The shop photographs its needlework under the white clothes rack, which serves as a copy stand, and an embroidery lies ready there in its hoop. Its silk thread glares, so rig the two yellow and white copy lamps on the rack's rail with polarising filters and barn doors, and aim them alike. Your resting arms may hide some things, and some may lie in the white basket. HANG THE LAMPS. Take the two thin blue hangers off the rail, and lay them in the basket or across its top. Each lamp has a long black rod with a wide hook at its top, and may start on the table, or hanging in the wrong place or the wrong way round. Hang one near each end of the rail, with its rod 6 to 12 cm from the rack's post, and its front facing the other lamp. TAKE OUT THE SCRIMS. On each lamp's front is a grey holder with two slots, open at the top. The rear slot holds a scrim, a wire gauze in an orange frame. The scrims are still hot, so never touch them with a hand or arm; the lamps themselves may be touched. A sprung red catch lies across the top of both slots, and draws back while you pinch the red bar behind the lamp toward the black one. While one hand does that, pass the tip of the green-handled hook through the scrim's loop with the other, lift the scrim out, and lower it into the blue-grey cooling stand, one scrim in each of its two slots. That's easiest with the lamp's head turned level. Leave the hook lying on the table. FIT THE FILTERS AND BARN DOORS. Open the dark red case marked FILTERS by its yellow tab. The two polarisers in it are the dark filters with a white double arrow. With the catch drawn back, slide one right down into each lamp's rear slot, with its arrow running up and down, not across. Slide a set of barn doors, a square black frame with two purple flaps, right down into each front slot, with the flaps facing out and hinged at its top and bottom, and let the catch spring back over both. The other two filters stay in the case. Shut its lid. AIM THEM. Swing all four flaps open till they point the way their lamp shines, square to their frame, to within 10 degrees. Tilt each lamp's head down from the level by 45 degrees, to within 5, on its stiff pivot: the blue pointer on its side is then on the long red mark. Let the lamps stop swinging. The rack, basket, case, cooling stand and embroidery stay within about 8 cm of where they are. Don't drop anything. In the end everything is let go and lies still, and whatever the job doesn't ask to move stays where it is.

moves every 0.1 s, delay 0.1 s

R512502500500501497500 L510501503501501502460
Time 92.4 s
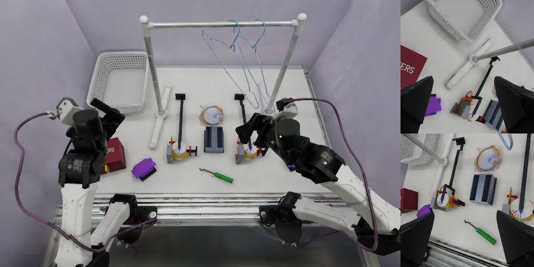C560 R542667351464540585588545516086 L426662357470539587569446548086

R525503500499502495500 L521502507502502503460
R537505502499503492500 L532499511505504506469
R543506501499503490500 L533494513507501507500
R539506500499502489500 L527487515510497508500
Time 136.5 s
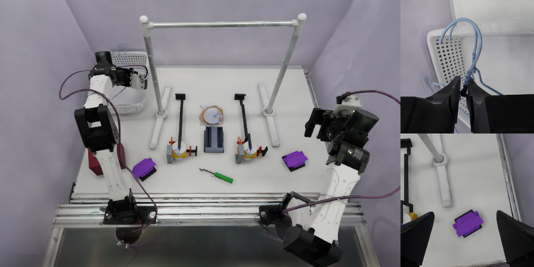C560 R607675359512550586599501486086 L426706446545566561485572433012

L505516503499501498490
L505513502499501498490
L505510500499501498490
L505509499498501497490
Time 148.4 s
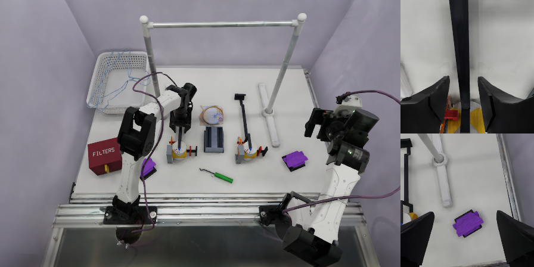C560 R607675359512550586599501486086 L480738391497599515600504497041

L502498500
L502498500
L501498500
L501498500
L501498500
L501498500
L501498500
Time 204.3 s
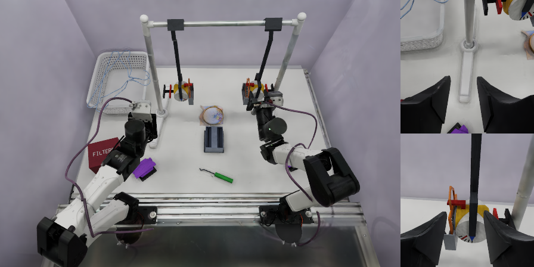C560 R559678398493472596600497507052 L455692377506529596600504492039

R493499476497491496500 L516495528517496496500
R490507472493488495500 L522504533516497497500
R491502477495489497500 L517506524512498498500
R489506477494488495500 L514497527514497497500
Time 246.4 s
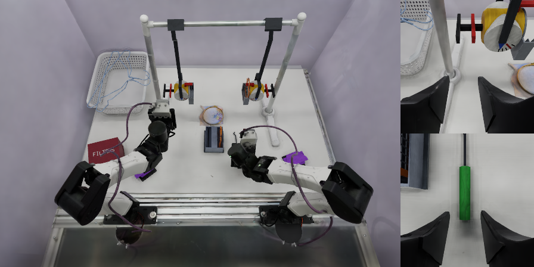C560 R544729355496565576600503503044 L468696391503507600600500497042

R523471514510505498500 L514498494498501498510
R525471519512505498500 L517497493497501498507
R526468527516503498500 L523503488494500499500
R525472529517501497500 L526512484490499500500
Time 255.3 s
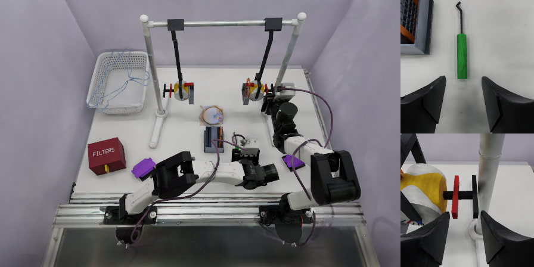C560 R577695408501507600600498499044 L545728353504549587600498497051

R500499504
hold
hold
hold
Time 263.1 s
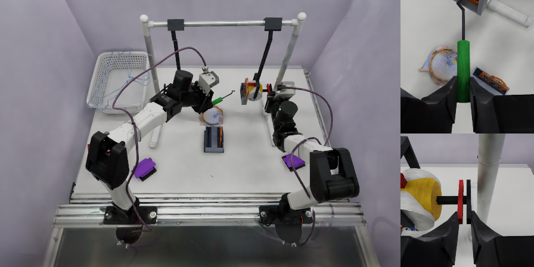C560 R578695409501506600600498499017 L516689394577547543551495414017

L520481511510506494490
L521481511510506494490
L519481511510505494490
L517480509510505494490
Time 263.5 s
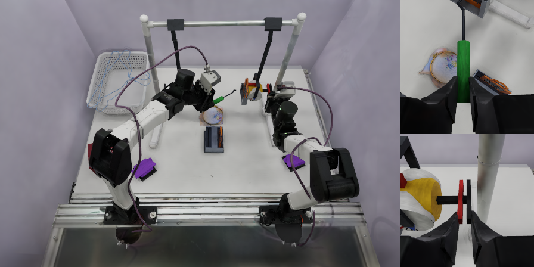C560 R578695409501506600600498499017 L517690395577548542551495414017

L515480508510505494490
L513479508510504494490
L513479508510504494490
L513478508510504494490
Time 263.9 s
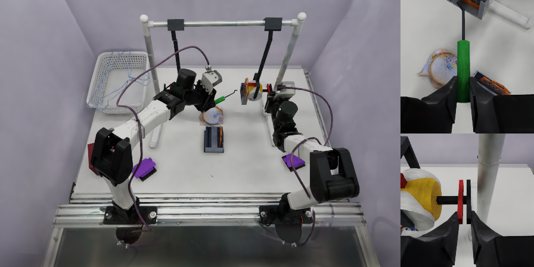C560 R578695409501506600600498499017 L518690395577547542550495414017

L512480508509504495490
L510483506508504495490
L506489504506503497490
L503494502503501498490
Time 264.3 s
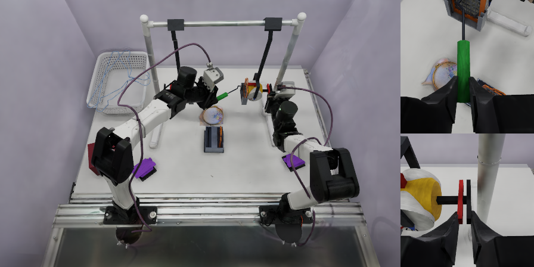C560 R578695409501506600600498499017 L521685397581541543547499412017

L501499501
hold
L499502500
L499503499
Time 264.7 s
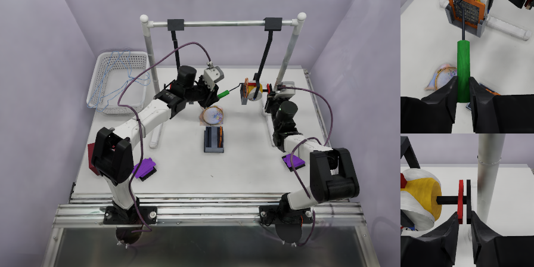C560 R578695409501506600600498499017 L522684398581539543547500412017

L499503499
L499503499
L499503499
L499503500
L499503500
L499503500
L505501502499500500490
L512499504
L511498504
L507496502
L500495501
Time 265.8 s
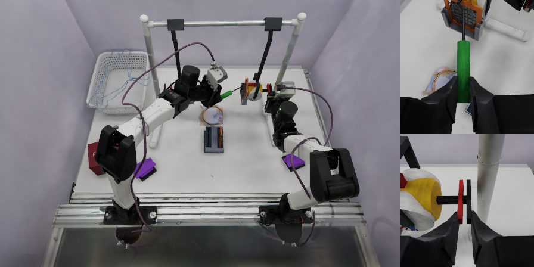C560 R578695409501506600600498499017 L525685398582540541545500411017

L498495501
L498495502
L497495502
L502494505
L508494506
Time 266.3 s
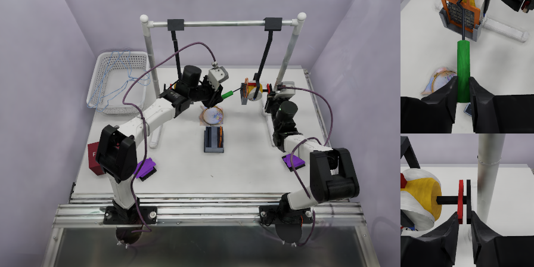C560 R578695409501506600600498499017 L525684398582540542545500411017

L512495508
L513501508
L511505506
L510506504
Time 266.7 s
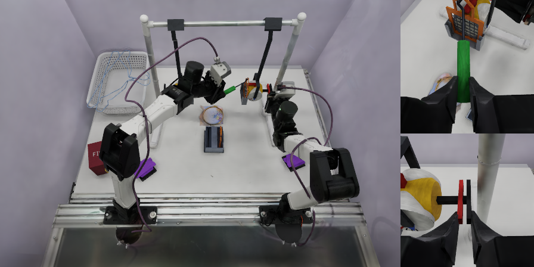C560 R578695409501506600600498499017 L529682401582539543546500411017

L508503504
L508501505
L509501505
L507503504
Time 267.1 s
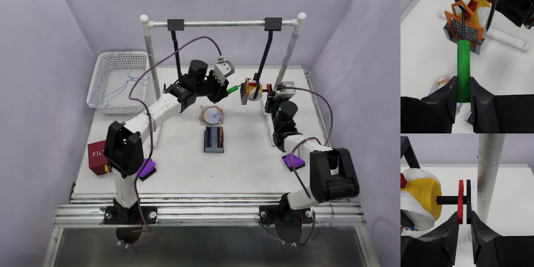C560 R578695409501506600600498499017 L531681402582539543546500411017

L505504502
L502505500
L501504500
L501503500
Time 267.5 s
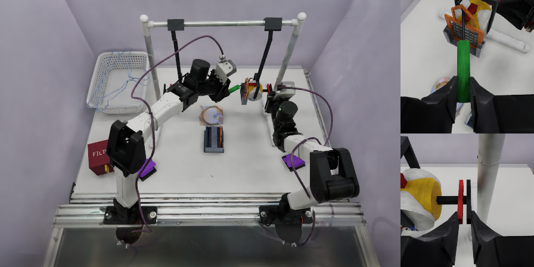C560 R578695409501506600600498499017 L532682403581539543547500411017

L501503500
L501502500
L501502500
hold
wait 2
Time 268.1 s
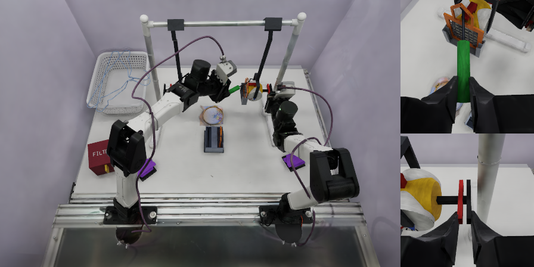C560 R578695409501506600600498499017 L532683403581540543547500411017

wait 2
L496497503501501500490
L493494505502501500490
L494490505
L496486502
L496480502
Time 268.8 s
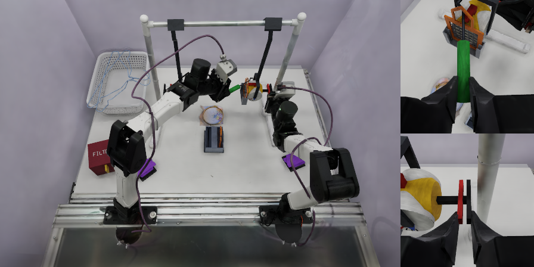C560 R578695409501506600600498499017 L533680403581539543547500412017

L495476501
L495473500
L495471499
L492471499
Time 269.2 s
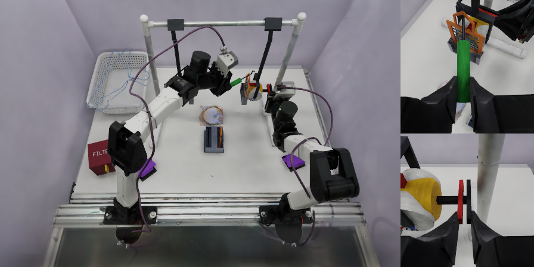C560 R578695409501506600600498499017 L533670403582537544547501412017

L491472499
L486476498498502503490
L483479498498502503490
L481486497497502503490
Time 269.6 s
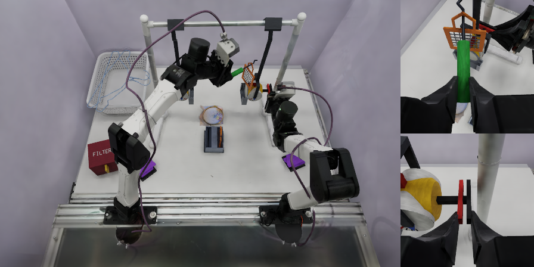C560 R578695409501506600600498499017 L531658404582536545547502412017

L480490497497502503490
L487496495497502503490
L493500493497502503490
L497504494498503502490
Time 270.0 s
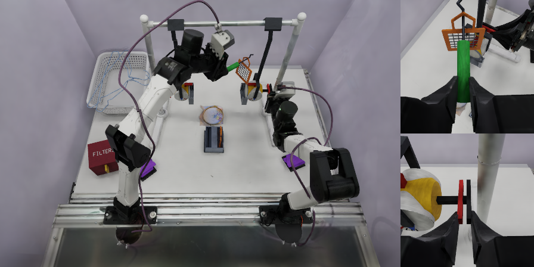C560 R578695409501506600600498499017 L527653403581537545548500412017

L498506496498503502490
L499505498499503501490
L500504498500503501490
L500502499500503501490
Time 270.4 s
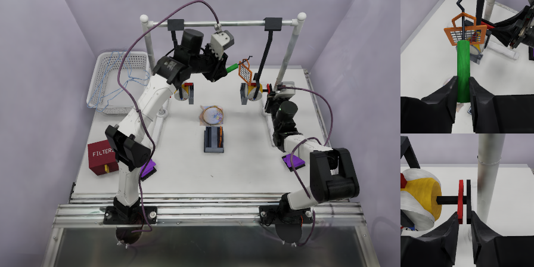C560 R578695409501506600600498499017 L527654402581539544548499412017

L500502499501503501490
hold
hold
hold
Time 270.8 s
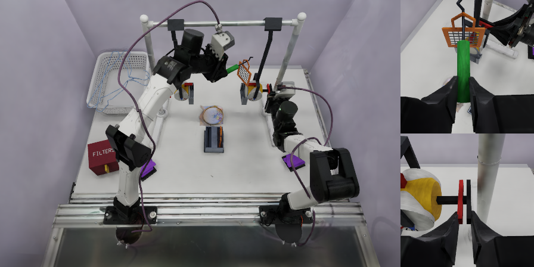C560 R578695409501506600600498499017 L527654402582539542546500411017

hold
L498501501
L498501501
L499501501
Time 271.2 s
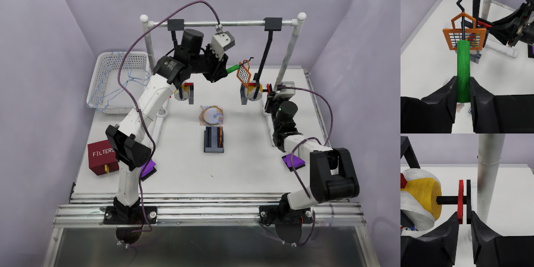C560 R578695409501506600600498499017 L527654402582539542545501411017

hold
hold
hold
hold
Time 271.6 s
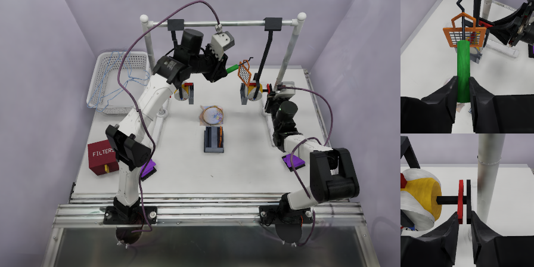C560 R578695409501506600600498499017 L527654402582539542545501411017

hold
hold
hold
hold
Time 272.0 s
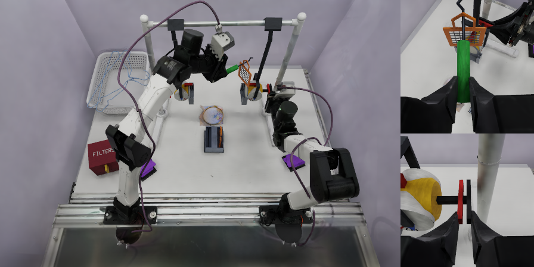C560 R578695409501506600600498499017 L527655402582540542545500411017

hold
hold
hold
hold
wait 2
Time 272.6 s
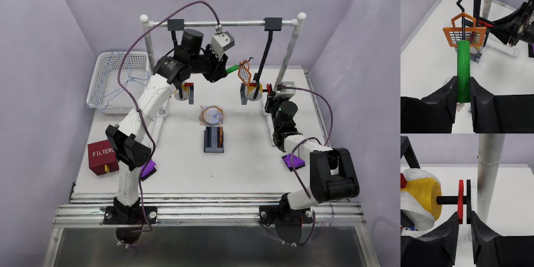C560 R578695409501506600600498499017 L527655402582540542545500411017

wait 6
L496500497
L492499493500501501490
L486500490501503501490
L480491487504505500490
L470491480505509500490
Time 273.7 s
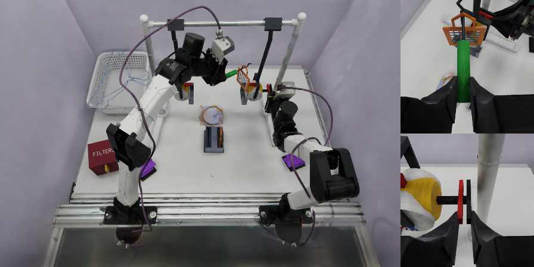C560 R578695409501506600600498499017 L525662401580546539545497411017

L466490475507513500490
L476486478508512499490
L478491477507514499490
L480498475505516499490
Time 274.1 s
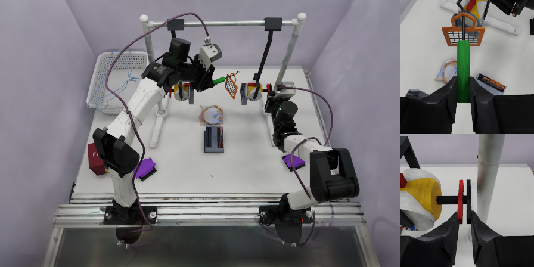C560 R578695409501506600600498499017 L515663397581547535540500408017

L477507473503517500490
L472508472503518499490
L470507469504519498490
L474505468503518498490
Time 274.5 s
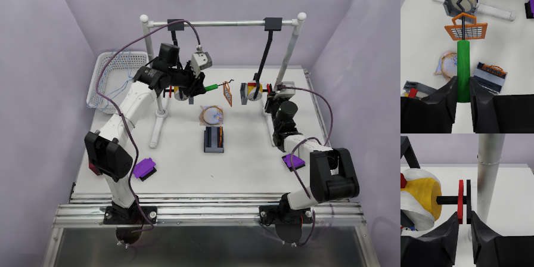C560 R578695409501506600600498499017 L506670393583549526529500404017

L474506467503519497490
L474508466502520496490
L478510468501518496490
L480518470499518496490
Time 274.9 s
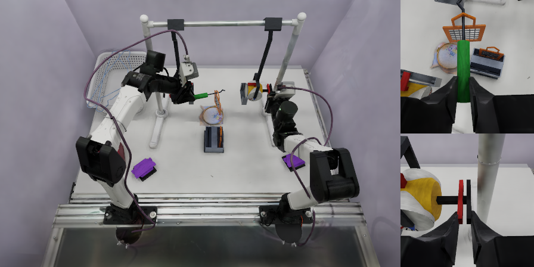C560 R578695409501506600600498499017 L496675387586548516518502402017

L485523471498518495490
L490521473498517495490
L492526474497516495490
L496525476498516494490
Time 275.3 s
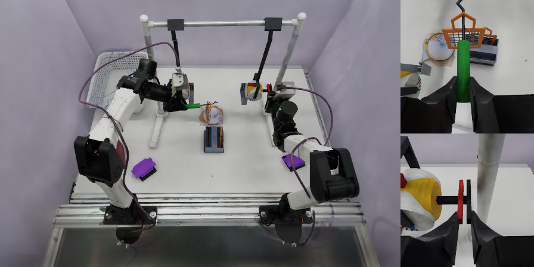C560 R578695409501506600600498499017 L491683383587548507507501400017

L499522479497514494490
L502523484497511494490
L504521489497509494490
L506522490497507495490
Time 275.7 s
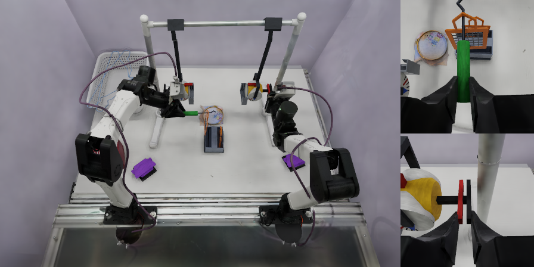C560 R578695409501506600600498499017 L490691380588548499498502400017

L506518494498506495490
L506510495498505494490
L506507496498505494490
L506507495497504494490
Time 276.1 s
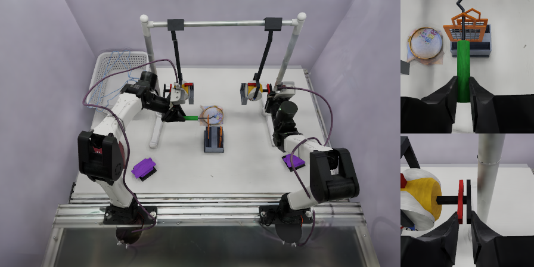C560 R578695409501506600600498499017 L490695380588548498496503400017

L506509494497504495490
L505511493496503495490
L505510493496503495490
L505508494496503495490
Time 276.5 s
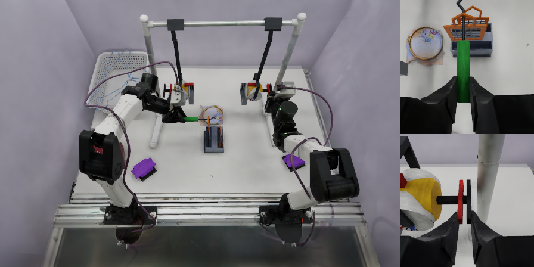C560 R578695409501506600600498499017 L490698380588548498495503400017

L505505494496503495490
L505502494496503495490
L505502493496503495490
L505502492495503495490
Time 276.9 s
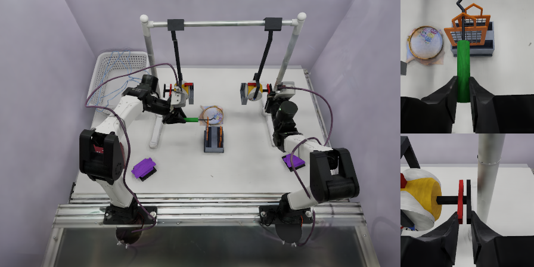C560 R578695409501506600600498499017 L490699380588547498495504400017

L505501492495503495490
L505501492495503495490
L504501493495503496490
L503501493496503497490
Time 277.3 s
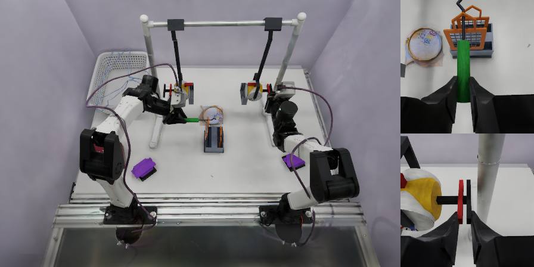C560 R578695409501506600600498499017 L491700380589545496494503400017

L501500495497502498490
L500498496
L500498498
hold
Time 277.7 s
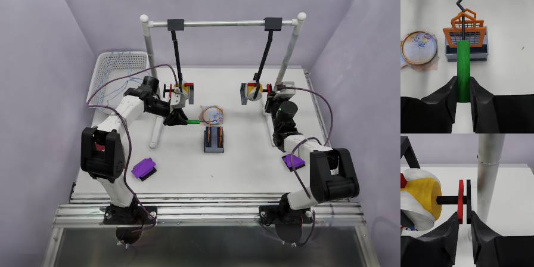C560 R578695409501506600600498499017 L492700378590543493492500400017

L499498501
L499498501
L499498502
L499498502
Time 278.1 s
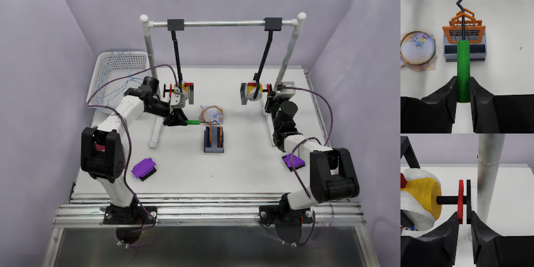C560 R578695409501506600600498499017 L492700378590543492492499400017

L499498502
L500498502
L500498502
L500498502
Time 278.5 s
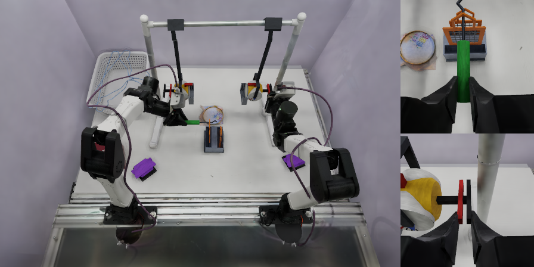C560 R578695409501506600600498499017 L491700378590543493492499400017

L500498502
L500498502
L500498502
hold
